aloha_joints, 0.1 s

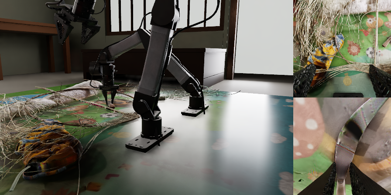R joints 10 136 112 -67 -2 53, 442 -124 13, -3 3 -100, -69 -73 0, 26. L joints 13 76 99 -84 7 11, 273 257 313, 49 -1 -87, 0 -100 1, 94. Camera -342 826 277, 50 -85 -19, -86 -51 0
[0.232, 1.335, 1.731, -1.467, 0.119, 0.193, 1.00, 0.179, 2.374, 1.947, -1.170, -0.031, 0.928, 0.28]

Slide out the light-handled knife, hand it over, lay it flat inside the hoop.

[0.232, 1.335, 1.731, -1.467, 0.119, 0.193, 1.00, 0.207, 2.335, 1.886, -1.161, -0.035, 0.904, 0.16]
